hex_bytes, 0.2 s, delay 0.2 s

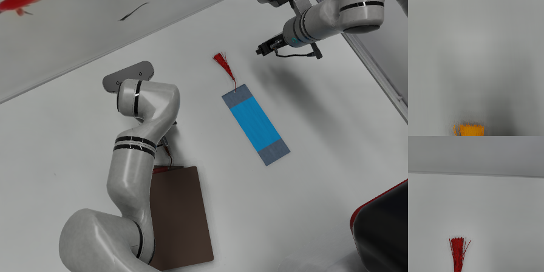R 145 694 417, -22 91 34, 84 0 55, 19. L -111 794 247, -6 99 16, 92 -1 40, 7. Camera 806, 0 96 28, 100 0 0

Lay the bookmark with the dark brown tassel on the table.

800800800800800800AFA7E189B7F8810801787FFF
